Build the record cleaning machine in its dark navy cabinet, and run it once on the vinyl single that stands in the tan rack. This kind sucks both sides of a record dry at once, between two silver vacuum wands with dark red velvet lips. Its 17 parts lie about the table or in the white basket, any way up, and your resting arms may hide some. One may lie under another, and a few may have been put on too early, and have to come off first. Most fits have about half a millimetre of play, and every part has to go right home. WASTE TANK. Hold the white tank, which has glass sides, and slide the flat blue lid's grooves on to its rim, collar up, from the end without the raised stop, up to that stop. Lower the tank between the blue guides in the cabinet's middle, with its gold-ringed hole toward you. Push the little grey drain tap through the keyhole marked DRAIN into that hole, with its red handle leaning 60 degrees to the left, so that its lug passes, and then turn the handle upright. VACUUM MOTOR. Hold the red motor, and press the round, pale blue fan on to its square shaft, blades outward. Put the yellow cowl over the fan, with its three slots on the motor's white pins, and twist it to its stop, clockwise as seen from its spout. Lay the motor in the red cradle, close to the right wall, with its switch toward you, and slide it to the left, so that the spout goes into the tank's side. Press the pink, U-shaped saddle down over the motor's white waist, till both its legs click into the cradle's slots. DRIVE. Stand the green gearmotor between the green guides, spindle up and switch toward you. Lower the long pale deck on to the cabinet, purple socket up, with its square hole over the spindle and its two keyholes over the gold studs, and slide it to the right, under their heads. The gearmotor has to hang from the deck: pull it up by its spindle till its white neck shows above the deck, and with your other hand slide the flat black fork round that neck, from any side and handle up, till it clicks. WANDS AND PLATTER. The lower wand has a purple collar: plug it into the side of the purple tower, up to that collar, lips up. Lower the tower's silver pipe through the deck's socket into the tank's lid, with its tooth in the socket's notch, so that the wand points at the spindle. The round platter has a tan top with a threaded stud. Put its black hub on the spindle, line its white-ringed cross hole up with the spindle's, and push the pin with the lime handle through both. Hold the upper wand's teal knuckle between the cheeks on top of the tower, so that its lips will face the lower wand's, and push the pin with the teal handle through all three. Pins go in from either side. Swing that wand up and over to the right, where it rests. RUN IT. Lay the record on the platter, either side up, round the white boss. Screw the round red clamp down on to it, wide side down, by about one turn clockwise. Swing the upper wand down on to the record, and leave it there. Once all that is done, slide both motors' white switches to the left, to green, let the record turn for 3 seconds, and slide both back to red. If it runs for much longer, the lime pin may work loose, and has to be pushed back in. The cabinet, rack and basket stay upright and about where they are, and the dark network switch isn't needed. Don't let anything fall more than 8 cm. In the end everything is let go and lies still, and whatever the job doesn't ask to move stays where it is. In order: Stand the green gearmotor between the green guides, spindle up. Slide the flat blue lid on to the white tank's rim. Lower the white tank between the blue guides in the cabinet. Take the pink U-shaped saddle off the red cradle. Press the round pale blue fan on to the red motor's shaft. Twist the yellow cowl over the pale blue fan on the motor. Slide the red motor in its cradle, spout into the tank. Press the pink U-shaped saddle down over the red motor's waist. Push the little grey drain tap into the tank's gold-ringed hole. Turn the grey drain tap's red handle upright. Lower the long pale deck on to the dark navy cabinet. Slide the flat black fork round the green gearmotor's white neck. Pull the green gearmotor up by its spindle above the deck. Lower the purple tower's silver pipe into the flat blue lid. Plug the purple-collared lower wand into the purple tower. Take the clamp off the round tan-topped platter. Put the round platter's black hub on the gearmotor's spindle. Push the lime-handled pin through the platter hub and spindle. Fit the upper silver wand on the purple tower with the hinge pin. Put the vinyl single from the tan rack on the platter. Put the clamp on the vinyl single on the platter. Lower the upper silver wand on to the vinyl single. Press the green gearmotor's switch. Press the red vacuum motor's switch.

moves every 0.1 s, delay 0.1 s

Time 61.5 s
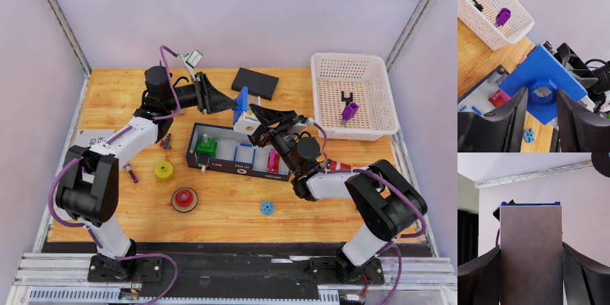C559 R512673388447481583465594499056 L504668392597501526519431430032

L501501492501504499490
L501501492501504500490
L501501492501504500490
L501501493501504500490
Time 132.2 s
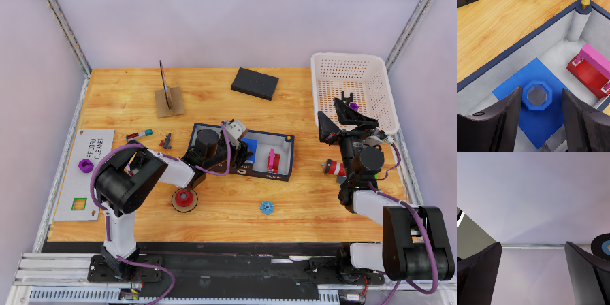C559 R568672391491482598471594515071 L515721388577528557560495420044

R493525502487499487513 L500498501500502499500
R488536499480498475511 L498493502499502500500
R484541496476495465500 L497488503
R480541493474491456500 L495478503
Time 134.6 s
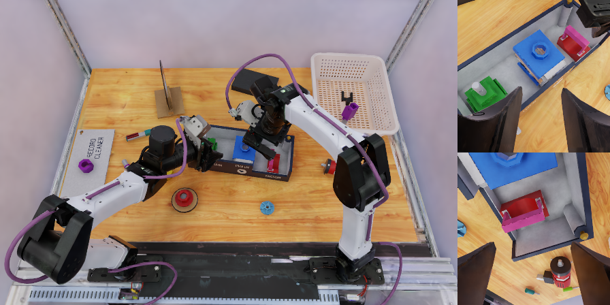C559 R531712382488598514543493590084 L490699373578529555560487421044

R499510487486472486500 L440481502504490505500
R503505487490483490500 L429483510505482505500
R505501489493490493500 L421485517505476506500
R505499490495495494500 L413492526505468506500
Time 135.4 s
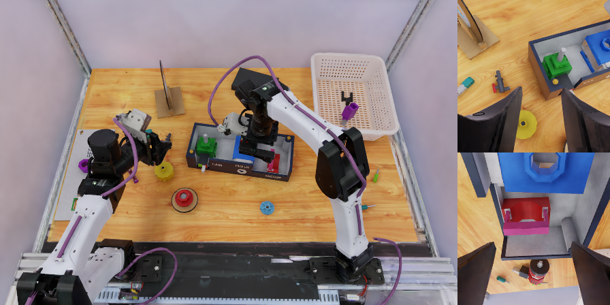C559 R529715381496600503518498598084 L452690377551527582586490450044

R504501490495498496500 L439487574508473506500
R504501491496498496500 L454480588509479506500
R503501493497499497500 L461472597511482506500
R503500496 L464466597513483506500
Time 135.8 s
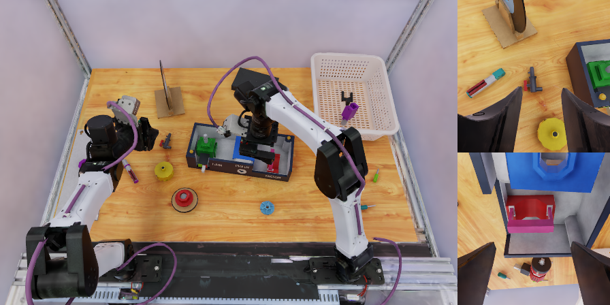C559 R529715380498600500516500599084 L441697393536535586593488466044

R502499498 L466466595513484506500
R501500500 L468471577512486506500
L471475561511488505500
L473477540510490505500
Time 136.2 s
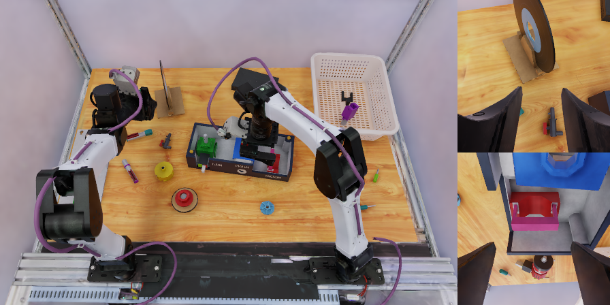C559 R530715379500600499516501599084 L438695416529534589596489473044

L474476529510490505500
L475477523510491506500
L475478521510491506500
L475478521510491506500
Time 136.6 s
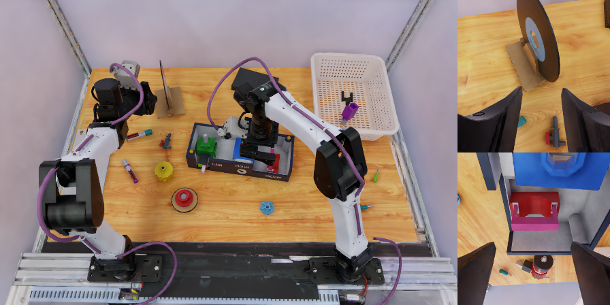C559 R530715379500600499516501599084 L438695419529534590596489473044

L475478520510491505500
L477480518509492505500
L482487512506494504500
L486494506503496504500
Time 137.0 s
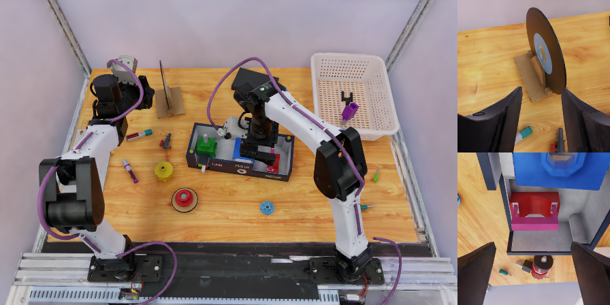C559 R530715379500600499516501599084 L435690423524528593597493477044

L492500502501498503500
L498503500
L501503499
L502503499
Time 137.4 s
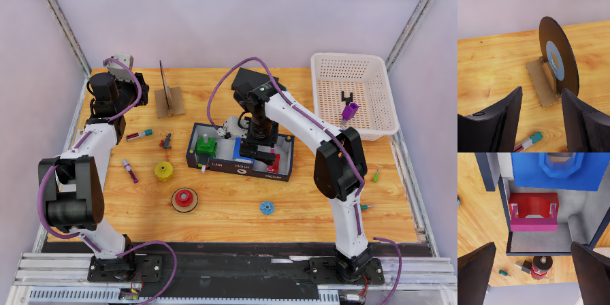C559 R530715379500600499516501599084 L432689425520526594598496480044

L502503498
L502502498
L502502498
L501502498
L501502498
L501502498
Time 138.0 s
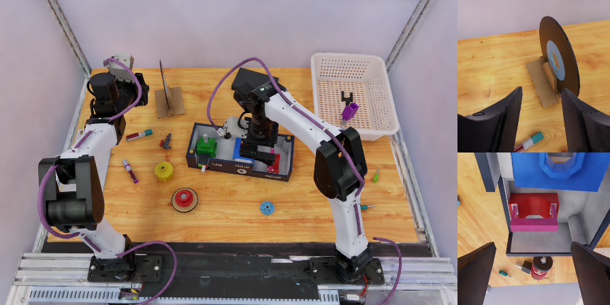C559 R530715379500600499516501599084 L432689425520526594598497480044

L501502499
L501502499
L501502499
L501502499
L501502499
L501502499
R499505503501500501500 L501502499
R497511506503500501500 L501502499
R498517506503500501500 L501502499
R497518506503500502500
R498515506503500502500
R497512506503500502500
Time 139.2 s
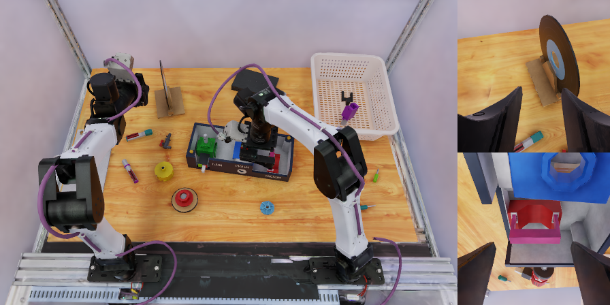C559 R530720379500600499516501599084 L432689425520527594598497480044

R497509505
R497508504
R498507503501500501500
R499506502
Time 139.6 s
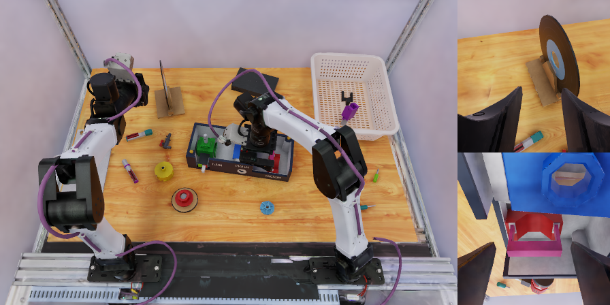C559 R530724379500600500516500599084 L432689425520527594598497480044

R500506502500500500500
R500507500
R500505500
R500504500
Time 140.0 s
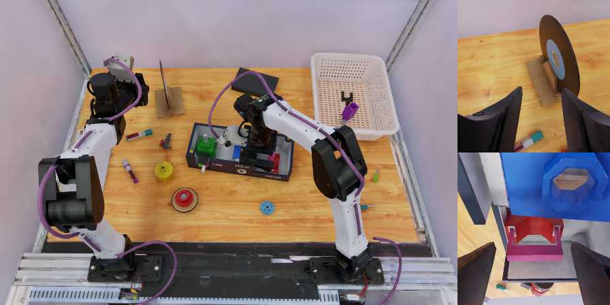C559 R530726379499600500516500599084 L432689425520527594598497480044

R500503501
R499502501
R499502501
R499502501
R500502501
R500502501
R500502501
hold
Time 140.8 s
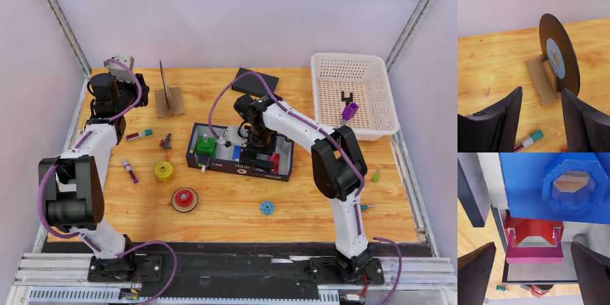C559 R530726379499600500516500599084 L432690425520527594598497480044

hold
hold
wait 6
R500499500500499500460
R499499500500499500460
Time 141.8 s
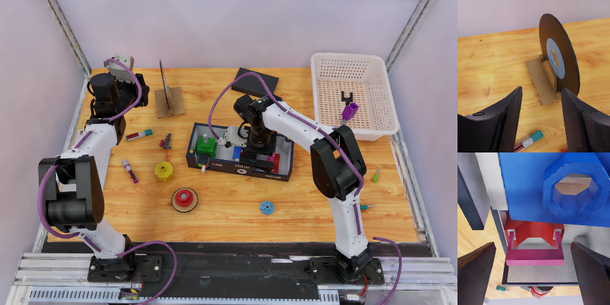C559 R530727379500600500516500599080 L432690425520527594598497480044

R500499501500499500460
R499499498499500500460
R500499499499500500460
R499499498499500500460
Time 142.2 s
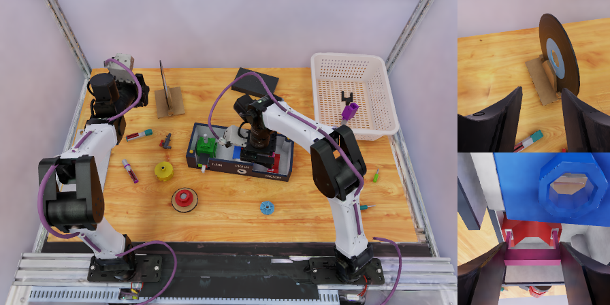C559 R530727379500600501516499599058 L432690425520527594598497480044

hold
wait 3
R500497499
R501494498
R501492499
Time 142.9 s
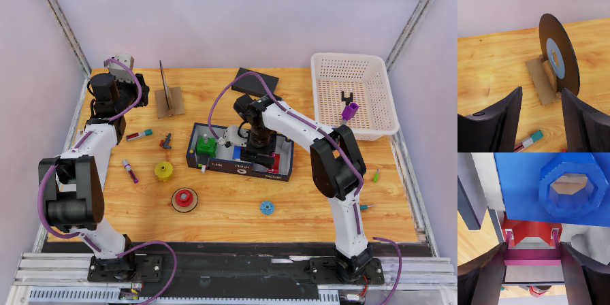C559 R530727379500600500516500599058 L432690425520527594598497480044

R500491499
R499489500
R499487500
R499487500
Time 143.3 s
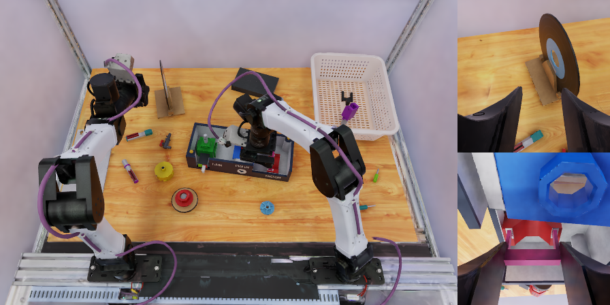C559 R530726379501600500516500599058 L432690425520527594598497480044

R499487500
R499487500
R500487500
R500488500
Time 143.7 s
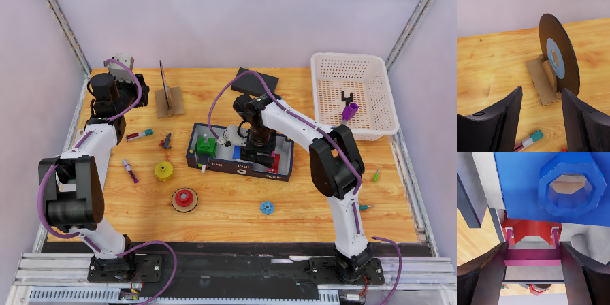C559 R530726379501600499516501599058 L432690425520527594598497480044

R500493500
R500496500
R500496500
R500498500
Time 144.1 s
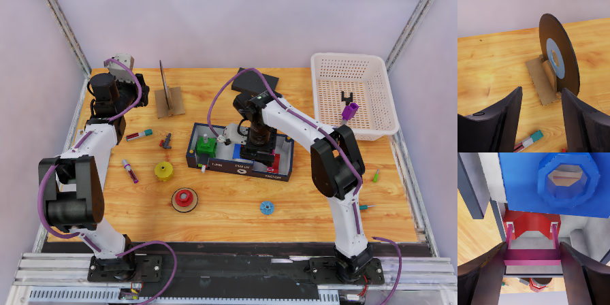C559 R530724379501600499516501599058 L432690425520527594598497480044

hold
R501503500
R501505500
R501505500
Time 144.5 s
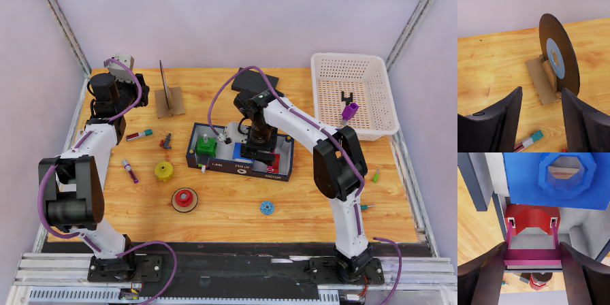C559 R530722379500600500516500599058 L432690425520527594598497480044

R500505500
R500505500
R500504501
R500503501
R500502501
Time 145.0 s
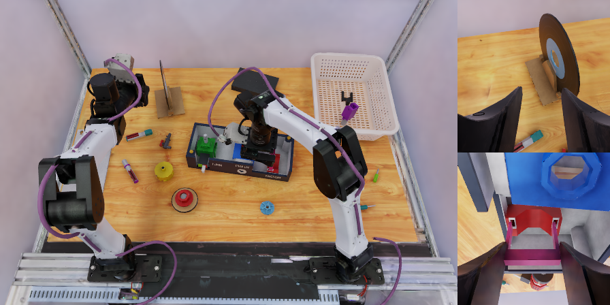C559 R530723379500600500516500599058 L432690425520527594598497480044

R500502501
R500502501
R500502501
R500502501
R500502501
R500502501
R500502501
R501499499
R502495498499501499490
R505486495499503499490
R508477492498505499490
R512465487498510499490
R516454483499514499490
R520447481501519501490
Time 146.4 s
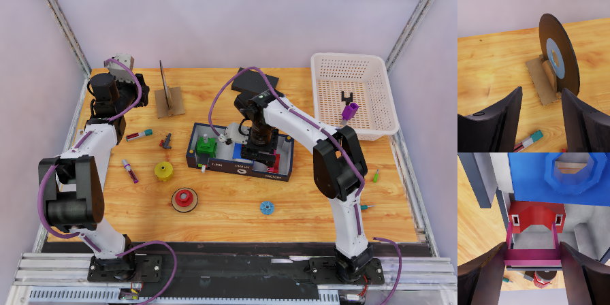C559 R531721377501600498519502598058 L432690425520527594598497480044

R523444479503522502490
R527454474503526502490
R531467469502529502490
R536483463500532501490
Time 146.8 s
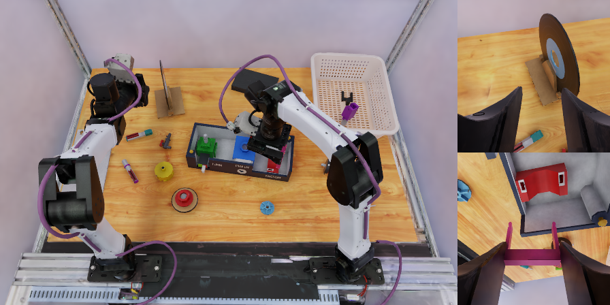C559 R537709373499600502537499593058 L432690425520527594598497480044

R537493462499533501490
R532505470501531502490
R526515478504528504490
R519531485504522503490
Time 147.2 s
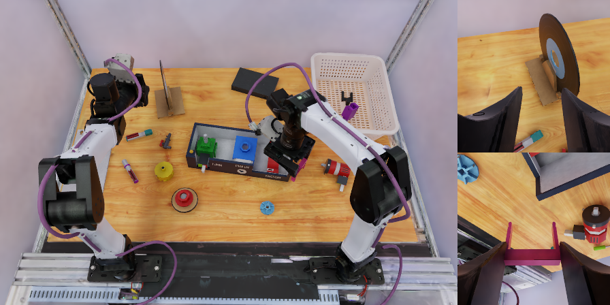C559 R548708361500600500562500578058 L432690425520527594598497480044

R513542490503516503490
R507537494502511502490
R505529496502507502490
R501512501503505502490
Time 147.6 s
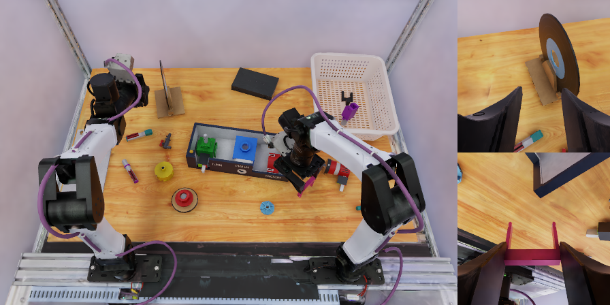C559 R555721355501600498573501568058 L432690425520527594598497480044

R500502502502503502490
R498497504502502502490
R498498504502502502490
R498504503502502502490
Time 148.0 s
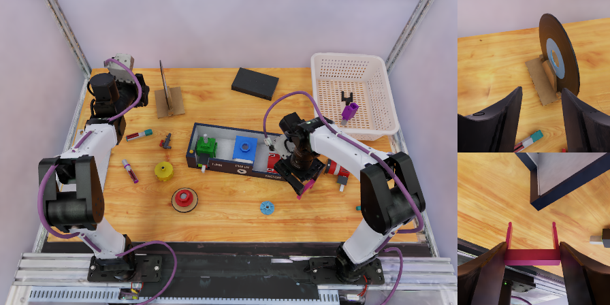C559 R555724355500600499574500567058 L432690425520527594598497480044

R498511503502502502490
R500514499500502501490
R501514497499502500490
R500508498
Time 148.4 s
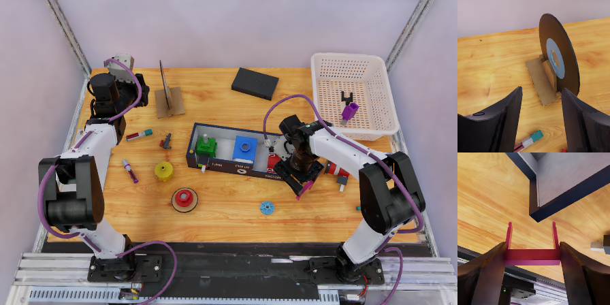C559 R555727355499600501574500567058 L432690425520527594598497480044

R500505498
R500503499
R500502498
R501502497497502500490
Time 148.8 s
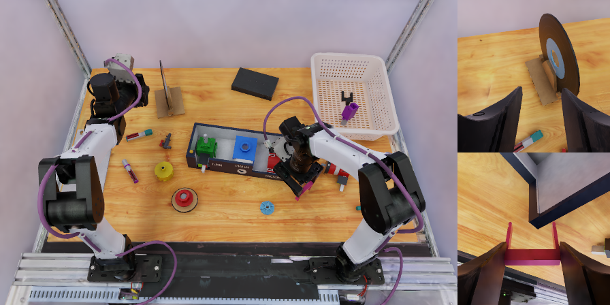C559 R555729356499600502574499567058 L432690425520527594598497480044

R501502497497502500490
R501502497
R501501497
R500499498
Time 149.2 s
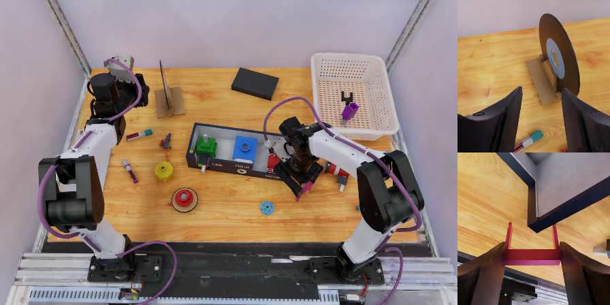C559 R555729355499600501575500566058 L432690425520527594598497480044

R500499498
R500499498
R501499499
hold
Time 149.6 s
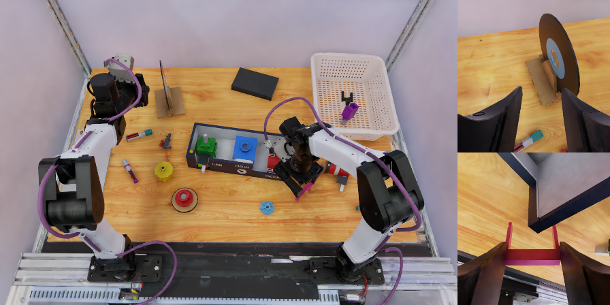C559 R555729355499600500576501565058 L432690425520527594598497480044

hold
hold
hold
hold
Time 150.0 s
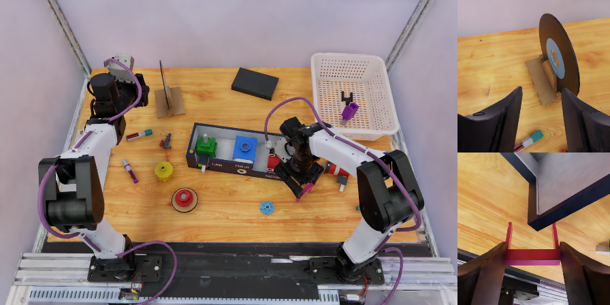C559 R555729355499600499576501565058 L432690425520527594598497480044

R499499501
R499501502
R498503503501499500490
R499505503
R498506503
R498506502
R499507502
R499507502
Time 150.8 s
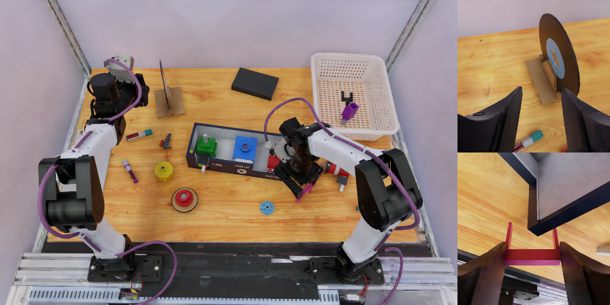C559 R555730355499600498576501565058 L432690425520527594598497480044

R499507501
R500506500
R500506500
R500505499
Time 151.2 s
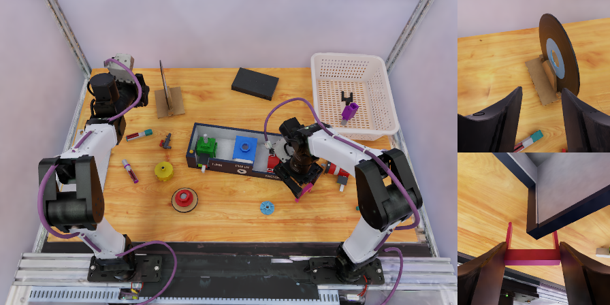C559 R555731355499600499576501565058 L432690425520527594598497480044

R500505499
R500504499
R500502501
R500500500500500500490
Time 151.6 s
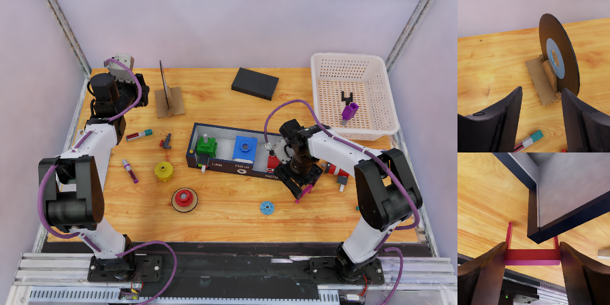C559 R555732354499600499576501565058 L432690425520527594598497480044

hold
R500499500
R500498500
R500497500
R500496500
R500495500
R499494500
R499494500
R499494500500500500516
R500494500500500500516
R500494500500500500516
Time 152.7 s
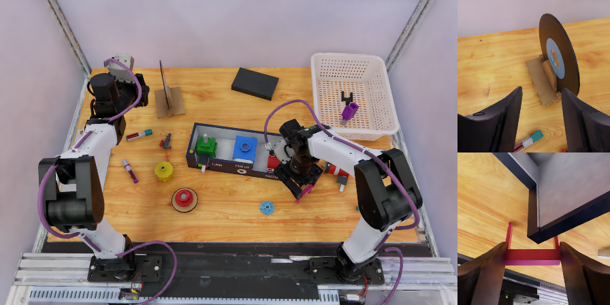C559 R555732354499600499576501565064 L432690425520527594598497480044

R500494500
R500495500
R499495502
R499495503
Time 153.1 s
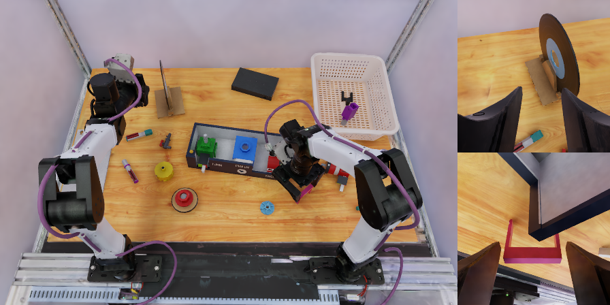C559 R555731354500600498576502565073 L432690425520527594598497480044

R499496503
R499498502
hold
hold
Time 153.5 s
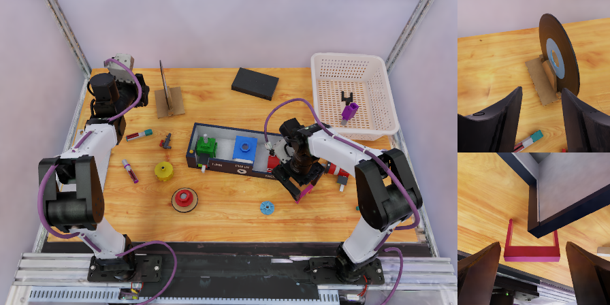C559 R555731354499600498576502565073 L432690425520527594598497480044

R501495498500500500500
R502491495499500499500
R503483495
R503476495498500499500
R502473496
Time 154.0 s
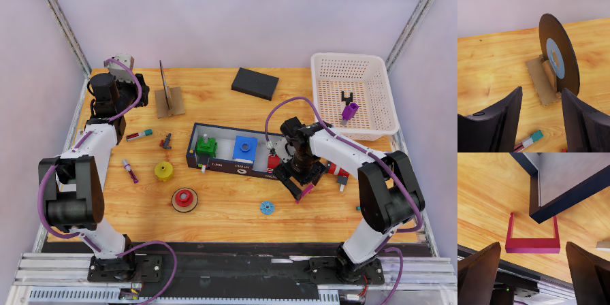C559 R555727354499600498576502565073 L432690425520527594598497480044

R502473496498501499500
R499475497497505499511
R495476498497509498511
R483470506498517498509
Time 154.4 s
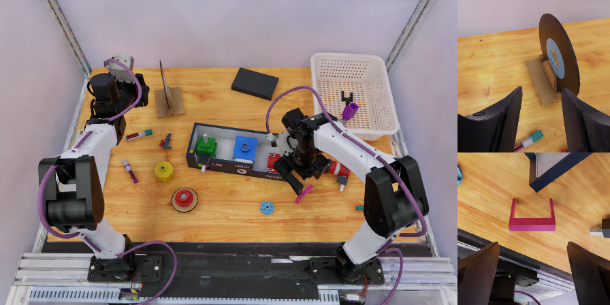C559 R555719355499600499577501564079 L432690425520527594598497480044

R474466513499524498500
R461468523499530498500
R454476528499535498500
R448490533498539498500
